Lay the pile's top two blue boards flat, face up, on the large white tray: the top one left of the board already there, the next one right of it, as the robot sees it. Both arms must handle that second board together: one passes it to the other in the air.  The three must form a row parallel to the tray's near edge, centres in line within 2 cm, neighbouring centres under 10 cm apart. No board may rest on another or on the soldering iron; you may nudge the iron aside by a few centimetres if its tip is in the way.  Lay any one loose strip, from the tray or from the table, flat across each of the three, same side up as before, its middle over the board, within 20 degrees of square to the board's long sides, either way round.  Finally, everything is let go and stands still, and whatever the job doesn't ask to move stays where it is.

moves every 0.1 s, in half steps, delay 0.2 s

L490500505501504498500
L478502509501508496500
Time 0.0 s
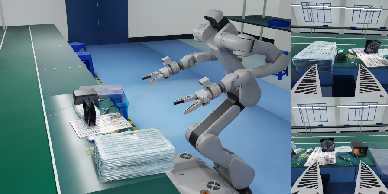C519 R501655768411532467466502594119e661610805 L545656651411534469466497594119e700606703

L453500517502518494494
L436502526501526490495
L448496520500520494500
L444494520499520496482
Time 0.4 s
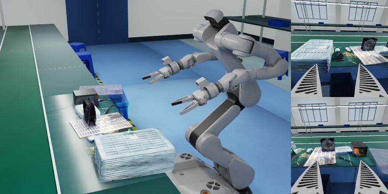C519 R501655768411532467466502594119e661610805 L539659653411539477474497597115e697614697

L436504526501524492482
L434500523501524492493
L432498522498524493483
L428504523496526492483e395558384
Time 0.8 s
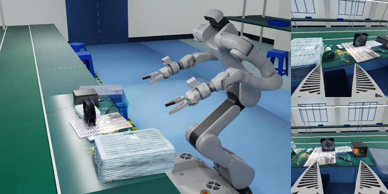C519 R501655768411532467466502594119e661610805 L529660658411545492489497599094e685631682

L433504521496524492493e400538388
L433506514495524490484
L432510518495526490483
L434506517496524492492
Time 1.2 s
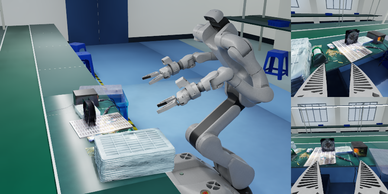C519 R501655768411532467466502594119e661610805 L516663664415552507507497600071e666642663

L436510518496524492483
L433514521495526490483
L437512516494524492493e411458415
L436508511494524494486e414446420
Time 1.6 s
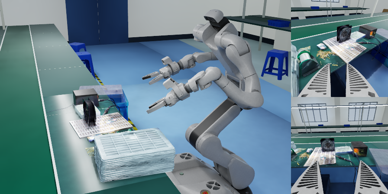C519 R501655768411532467466502594119e661610805 L504667669421558521524498597043e646642645

L433512510492524493486
L435510511492522493493
L433506510492522493500
L430508511492524493500e401426452
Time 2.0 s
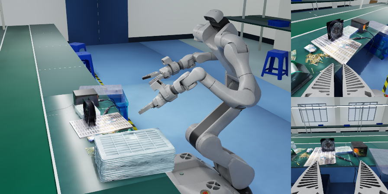C519 R501655768411532467466502594119e661610805 L492672675431564533542498591024e628633631

L429504502493522495500e408426461
L428502500491522497500
L427508508491524497500
L430500507492520497500
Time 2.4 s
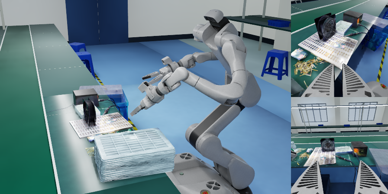C519 R501655768411532467466502594119e661610805 L482678681443570542557497582024e609621624

L428502510492522497500
L427512519491526497500
L430506517492522499500
L434508519492522499500
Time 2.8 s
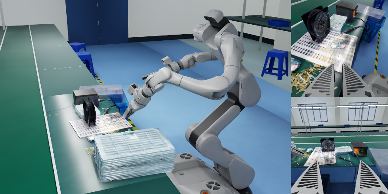C519 R501655768411532467466502594119e661610805 L471684684455576547570498571024e589611625

L445518523492522497500
L450512520494520498500
L462506516496516501500
L472508513496512501500
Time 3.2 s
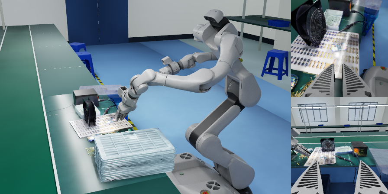C519 R501655768411532467466502594119e661610805 L461689687465580549581499559024e572604633

L479514512496510499500
L483512511498510499500
L486508510498508499500
L489508507498506499500
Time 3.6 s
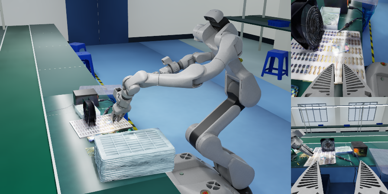C519 R501655768411532467466502594119e661610805 L456693689470582549585500553024e563600640

L491508507497506501500
L494506506
L496508505498504499500e483482517
L497510503e482480521
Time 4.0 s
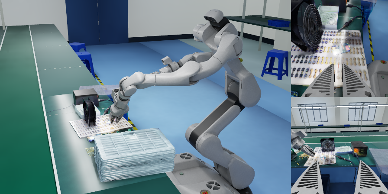C519 R501655768411532467466502594119e661610805 L454694690472582549587500549024e559597645

L489500500
L493498502
L497498503
L499498504
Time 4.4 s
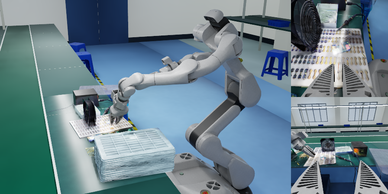C519 R501655768411532467466502594119e661610805 L454696690473583549588500548024e557595648

L499498504
hold
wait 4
L499504502500502500489
L501510503500502500489
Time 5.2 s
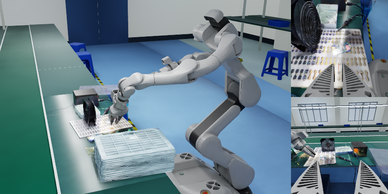C519 R501655768411532467466502594119e661610805 L453696690473583549588500548024e556595648

L502510505498500499494
L502510501
L503510499
L503510497
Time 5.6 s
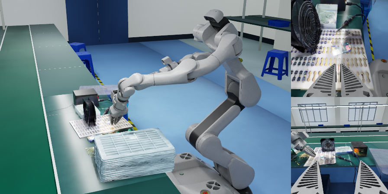C519 R501655768411532467466502594119e661610805 L453697691473583549588500547012e556595649

L503508499
L501508496
L501506496
L503506499
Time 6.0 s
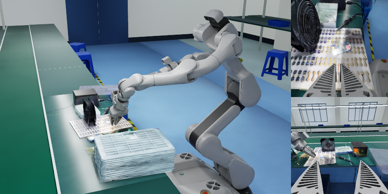C519 R501655768411532467466502594119e661610805 L453698691473583549588500548012e556596650

L503506499e494492504
L503504497e494490504
L500500500
L500500500
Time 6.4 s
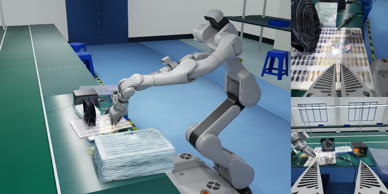C519 R501655768411532467466502594119e661610805 L453698691473583549588500547012e556596650

L503504503
L503502499
L501500492
L500498487
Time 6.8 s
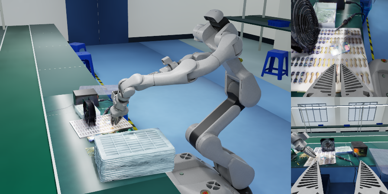C519 R501655768411532467466502594119e661610805 L454698692474583549588500547012e556596649

L499496485
L498496487
L499498491
hold
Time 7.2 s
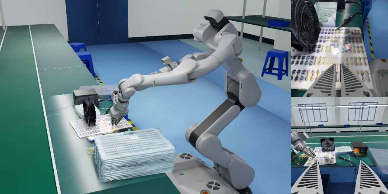C519 R501655768411532467466502594119e661610805 L454698691474583549588500548012e556595649

L499500497e494492506
L499502497e493492508
L496498494
L501502498
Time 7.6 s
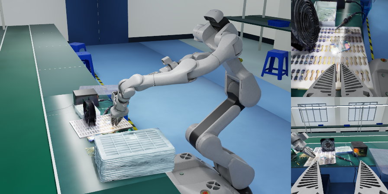C519 R501655768411532467466502594119e661610805 L454699690474583549588500547012e555595650

hold
L502504501
hold
hold
hold
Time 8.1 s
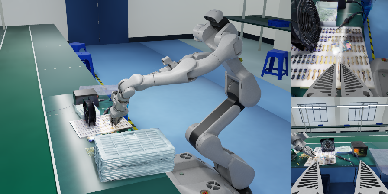C519 R501655768411532467466502594119e661610805 L454699690473583548588501548012e555594650

hold
L499500502503500499500
L499502504
L500502506
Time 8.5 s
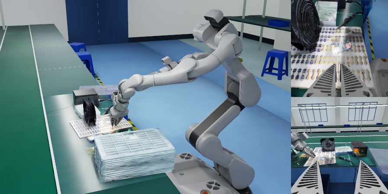C519 R501655768411532467466502594119e661610805 L454699690473583549588500548012e555594650

L500502506
L501502504
L500502506
L500502506
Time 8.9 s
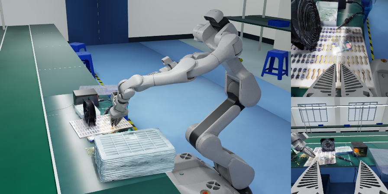C519 R501655768411532467466502594119e661610805 L453699690474583549588499548012e555594651

L501502504
L501502504
L501502504
L501502504
L499502504
L501500504
L500500506
L501500504499502502495
L502502501500500500495
L501502498500500500495
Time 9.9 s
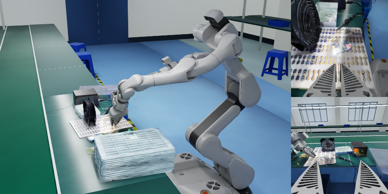C519 R501655768411532467466502594119e661610805 L453699690473583549588500547010e555594651

L501502498500500500495
hold
hold
hold
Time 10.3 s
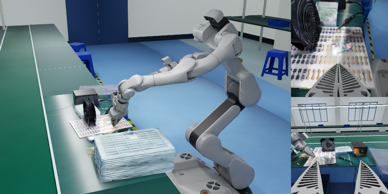C519 R501655768411532467466502594119e661610805 L453699690473583549588500548000e555594651

hold
L500494500500500500506
L500488500
L497480503
L493470508
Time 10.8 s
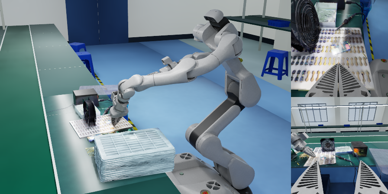C519 R501655768411532467466502594119e661610805 L454699691474583550588500547000e555594650

L492472512
L491476514
L493486508
L495490507
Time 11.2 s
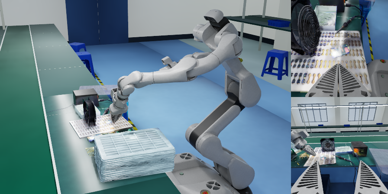C519 R501655768411532467466502594119e661610805 L453695693474583549588500547000e555593649

L497494503
L497496501
L496496501
L496496501
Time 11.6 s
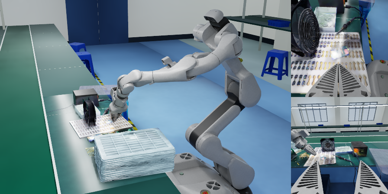C519 R501655768411532467466502594119e661610805 L453694694474583549588500547000e555592649

L497496501
hold
hold
hold
hold
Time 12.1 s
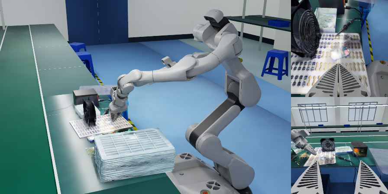C519 R501655768411532467466502594119e661610805 L452693694474583550588500547000e555592649

L498498506500496500500
L495496513500492500500
L494498534500486500500
L494502547501482498500
L501506539501488498500
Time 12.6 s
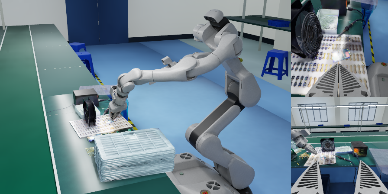C519 R501655768411532467466502594119e661610805 L451692696471583548586501551000e556593648

L499512532501488498500
L497514533500486500500
L500514534500488500500
L504514529501490498500
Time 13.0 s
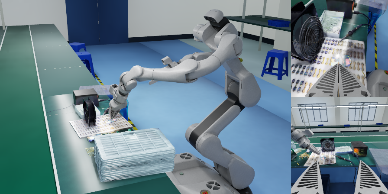C519 R501655768411532467466502594119e661610805 L449692702465583545579500561000e557596648

L503512522501492498500
L502512518501492498500
L503512516500492500500
L503512514500492500500
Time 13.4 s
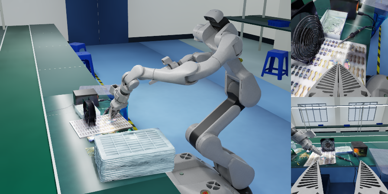C519 R501655768411532467466502594119e661610805 L448694706462583542574500567000e557599648

L505514515501492498500
L504512512501494498500
L505510510501496498500
L504508508500496500500
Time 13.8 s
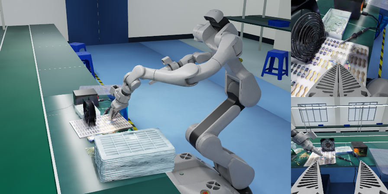C519 R501655768411532467466502594119e661610805 L448696707460583539570500572000e558602649

L504506508500498500514
L504504508501500498514
L502502505500500500510
L502500505
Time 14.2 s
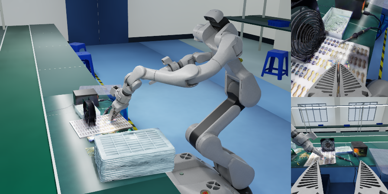C519 R501655768411532467466502594119e661610805 L448697708459583538568500574007e559603649

L503502503
hold
hold
hold
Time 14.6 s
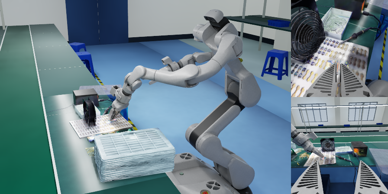C519 R501655768411532467466502594119e661610805 L448697708459583538568500573012e559604649

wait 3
L499492497502494501500
L498482495502488501500
L496472482501478503509
L494464470503468503509
L493470455503464503516
L493478449503464503513
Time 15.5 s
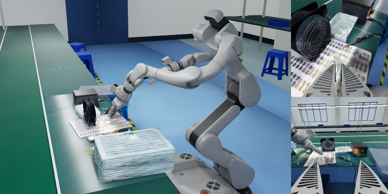C519 R501655768411532467466502594119e661610805 L446691705452581533558501582018e561607647

L500492477504480501507
L500500477503480503513
L486488450502470505512
L495498473501480503507e509518503
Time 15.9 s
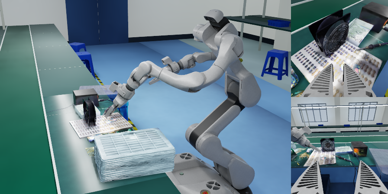C519 R501655768411532467466502594119e661610805 L443686695443579523538500592034e566615647

L494502475503478503513e509518505
L478492437500466506513
L488496464501478504507
L491504478503480503511
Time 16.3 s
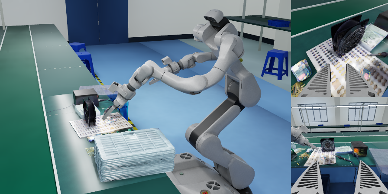C519 R501655768411532467466502594119e661610805 L440684684437577512519501598050e569621648

L483500447502468505510
L489502466501478504506
L487506470501478504500e502510511
L480504444500468506500e499510515
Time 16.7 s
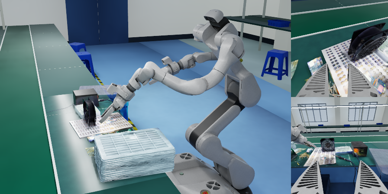C519 R501655768411532467466502594119e661610805 L438684674433574500500500600062e571626653

L485504459501478504500
L486508467501478504500
L482510445498468506500
L487508466499478504500
